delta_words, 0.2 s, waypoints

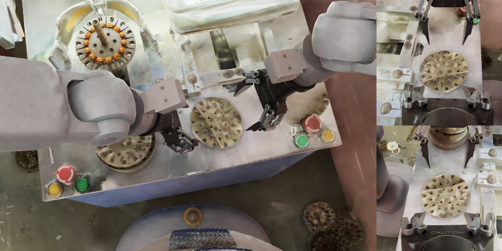R 112 780 221, -40 91 -12, -30 -1 96, 77. L 8 778 195, 44 89 14, 30 1 -96, 77. Camera 836, 0 97 24, 100 0 0

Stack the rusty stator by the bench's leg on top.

R right 4 down 16 tipaway 0 close 1 L right 3 down 16 away 2 tipaway 0 close 1
